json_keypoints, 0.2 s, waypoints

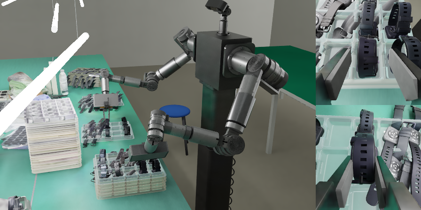R 559 -353 88, 12 63 -77, 99 -16 3, 19. L 534 323 155, -8 -70 -71, -99 11 0, 38. Camera 936 1619 903, -32 -88 -34, -94 34 0
{"right": {"points": [544.2, -428.6, 180.5, 539.8, -350.0, 87.9, 578.5, -356.3, 89.0]}, "left": {"points": [543.4, 406.9, 239.6, 505.1, 325.8, 154.6, 562.9, 319.6, 154.4]}}

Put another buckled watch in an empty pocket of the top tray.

{"right": {"points": [544.6, -428.2, 195.4, 544.2, -350.3, 102.7, 575.9, -355.6, 103.8]}, "left": {"points": [542.9, 407.7, 254.7, 503.2, 326.8, 169.6, 564.9, 320.3, 169.7]}}
